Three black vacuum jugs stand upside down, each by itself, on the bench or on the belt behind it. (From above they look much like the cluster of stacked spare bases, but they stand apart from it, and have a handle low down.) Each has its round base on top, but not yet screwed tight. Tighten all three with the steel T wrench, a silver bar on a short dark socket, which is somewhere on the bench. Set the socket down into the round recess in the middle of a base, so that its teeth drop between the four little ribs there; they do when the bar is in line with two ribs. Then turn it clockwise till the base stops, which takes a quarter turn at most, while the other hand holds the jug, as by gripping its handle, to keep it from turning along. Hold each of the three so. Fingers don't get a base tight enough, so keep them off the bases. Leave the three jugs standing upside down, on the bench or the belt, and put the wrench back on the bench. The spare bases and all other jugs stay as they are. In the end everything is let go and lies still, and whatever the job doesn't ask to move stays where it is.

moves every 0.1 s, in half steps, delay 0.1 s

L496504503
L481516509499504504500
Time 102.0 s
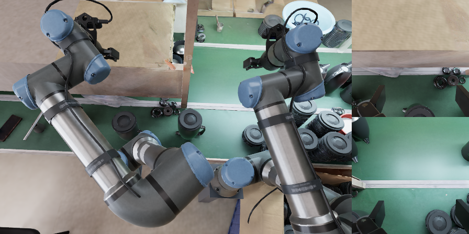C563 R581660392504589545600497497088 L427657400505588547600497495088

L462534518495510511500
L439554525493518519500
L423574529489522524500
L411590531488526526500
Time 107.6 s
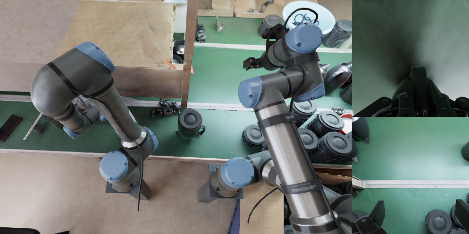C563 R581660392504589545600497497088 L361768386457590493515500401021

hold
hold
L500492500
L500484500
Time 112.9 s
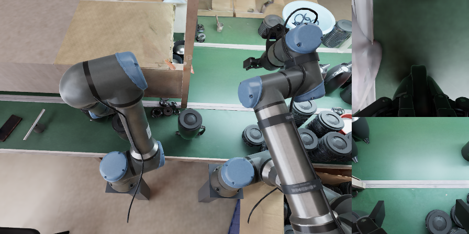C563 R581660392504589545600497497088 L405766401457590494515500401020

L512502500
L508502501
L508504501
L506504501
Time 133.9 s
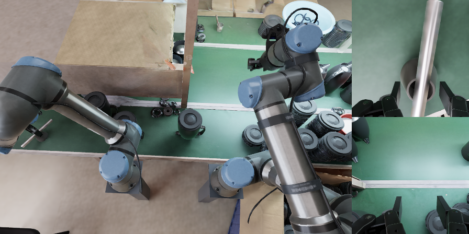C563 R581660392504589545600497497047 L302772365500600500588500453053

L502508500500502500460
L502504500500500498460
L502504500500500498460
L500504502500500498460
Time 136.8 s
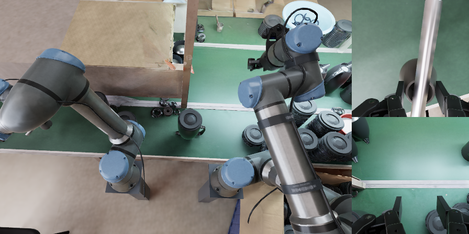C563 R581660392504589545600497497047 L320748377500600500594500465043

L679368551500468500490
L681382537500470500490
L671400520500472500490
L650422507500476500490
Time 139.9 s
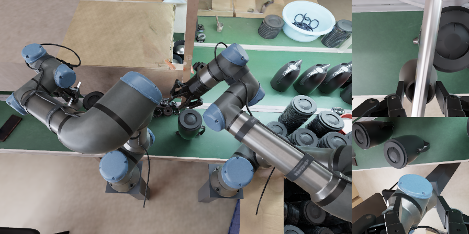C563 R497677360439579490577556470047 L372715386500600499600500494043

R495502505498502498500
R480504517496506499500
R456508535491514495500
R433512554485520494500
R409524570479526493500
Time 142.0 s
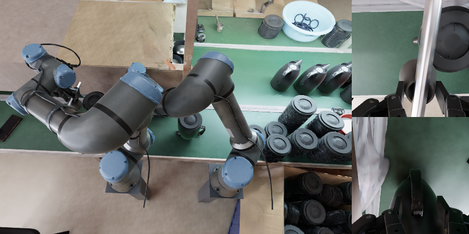C563 R415754404451587489521500402047 L372715386500600499600500494043

hold
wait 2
R496504501 L509504507
R492510499 L520508513
R490514497 L527510518500498500490
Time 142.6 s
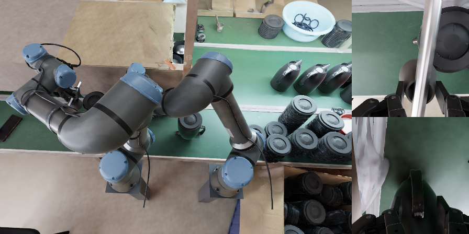C563 R415755404451587490521500402047 L373715387500600499600500494043

R492514497 L527512516
R492514499 L525510517
R492514499 L527512518
R490514497 L527510518500498500490
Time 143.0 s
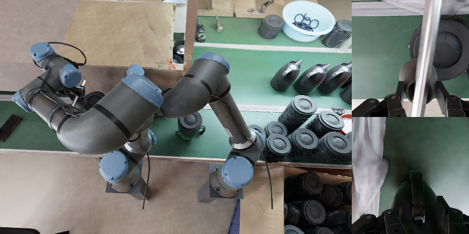C563 R413758403451587490521500402047 L377716390500600499600500495043

R492512497 L522510515
R494510499 L518508512
R494510499 L518510512
R494510499 L518510512
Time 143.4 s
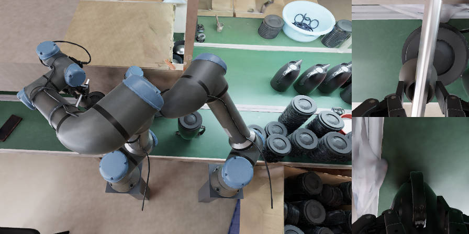C563 R412760403451587490521500402047 L381718393500600499600500496043

R494508499 L518508510
R496508499 L515506508500498500490
R496506499 L513506508
R496506499 L511506508
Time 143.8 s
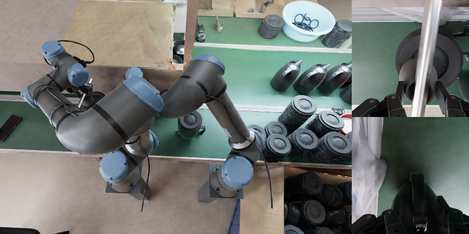C563 R411761403451587490521500402047 L384719395500600499600500496043

R496506499 L511506506
R496506499 L511506506
R496504499 L509506505
R496504499 L509506505
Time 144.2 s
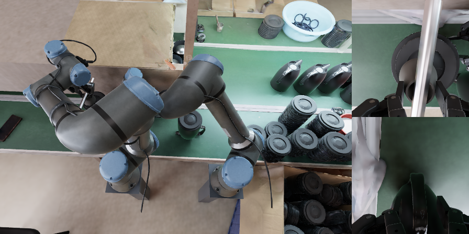C563 R411763403451587490521500402047 L386719396500600499600500497043

R496504499 L507504503
R498504498 L507504503
R498502500 L507504503
R498502500 L507504503
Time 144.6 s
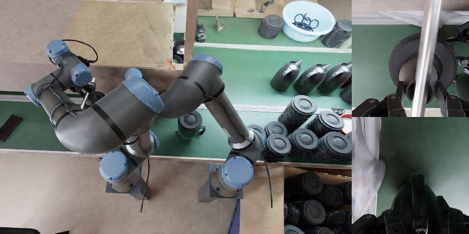C563 R410763403451587490521500402047 L387720397500600499600500497043

R498504498 L507504503
L504504501
L504504501
R500504500 L504504501
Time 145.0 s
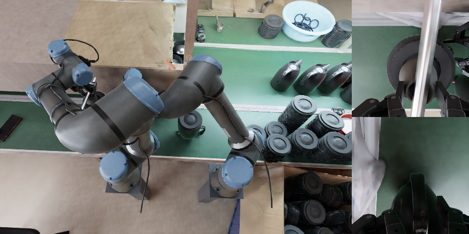C563 R410763403451587490521500402047 L388720398500600499600500497043

R498504500 L507504503
R498504500 L507504503500498498490
L504502501
R498502498 L504502501
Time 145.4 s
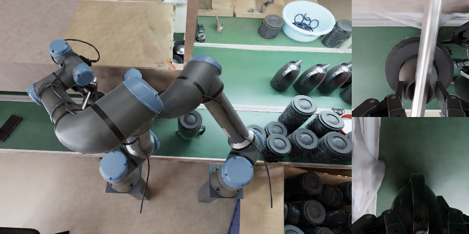C563 R410764403451587490521500402047 L389721398500600499600500497043

L503500504
L503502504
R500502500500498500460
R500502500500498500460
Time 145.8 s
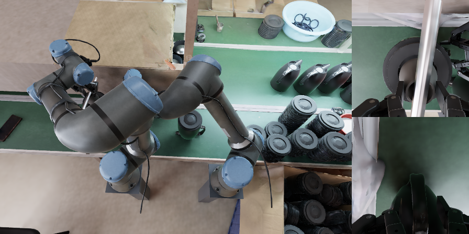C563 R409764402451587489521500402047 L389721399501600499600499497043

R500500500500498500460
R500500502500500500471
R500500502500500500481
R500500502500500500481
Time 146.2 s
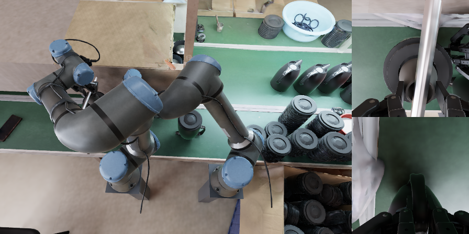C563 R409765402452587489522500402019 L389721399501600499600499498043

R500500502500500500481
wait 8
L502502500
L502504500
L502504500
L500504500
L500504500
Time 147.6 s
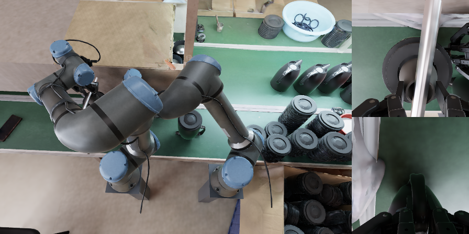C563 R409764402451587489522500402019 L389722399501600499600499498043

L500506500
L500506500
L500506500
L500506500
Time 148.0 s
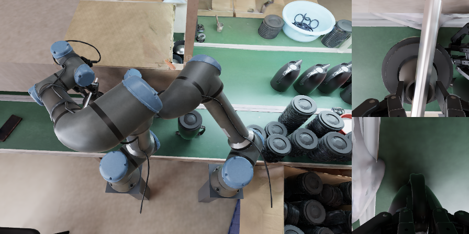C563 R409764402451587489522500402019 L389723399501600499600499498043

L500506500
L500506500
L500504500
L500506500
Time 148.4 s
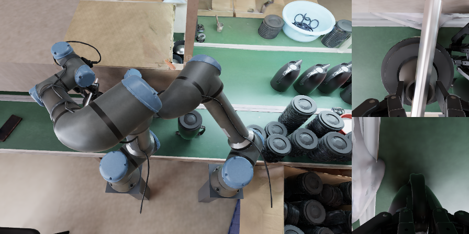C563 R409764402451587489522500402019 L389724399501600499600499498043

hold
hold
hold
hold
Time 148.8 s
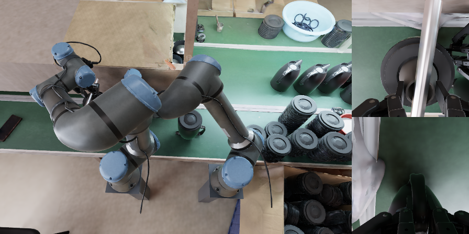C563 R409764402451587489522500402019 L389724399501600499600499498043

hold
L500500500500516500490
L498500500500534500490
L498500500500546500490
L498498500500546500490
L500498500500546502490
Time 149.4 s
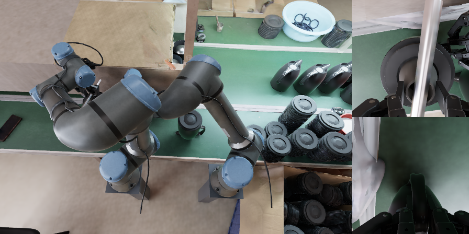C563 R409764402451587489522500402019 L389724399501600499597499478043

L500498500500548502490
L498498500500546500490
L498498500500546500490
L498498500500546500490
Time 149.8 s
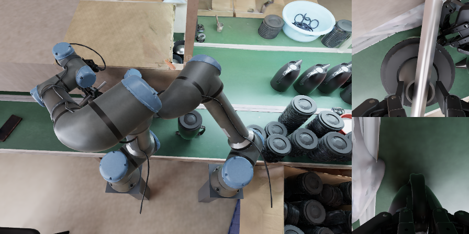C563 R409764402451587489522500402019 L389724399500600499587499450043

L498498500500546500490
L500498500500546500490
L500498500500546500490
L498498500502546500490
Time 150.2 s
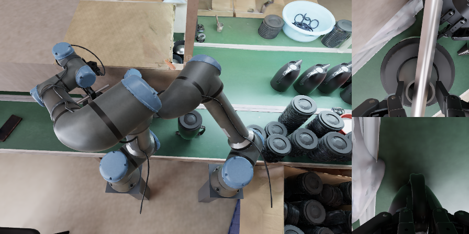C563 R409764402451587489522500402019 L389724399500600499569499427043

L498498500500546500490
L498498500500546500490
L498498500500546502490
L498498500500546500490
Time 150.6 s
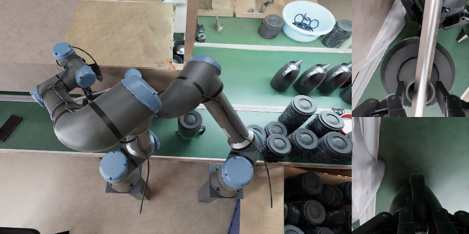C563 R409764402451587489522500402019 L389724399500600499545499411043

L498498500500546500490
L498498500500546500490
L498498500500546500490
L498498500500530500490
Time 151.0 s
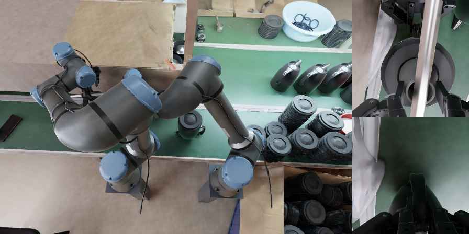C563 R409764402451587489522500402019 L389724399500600499517499401043

L500500498500514500490
hold
hold
hold
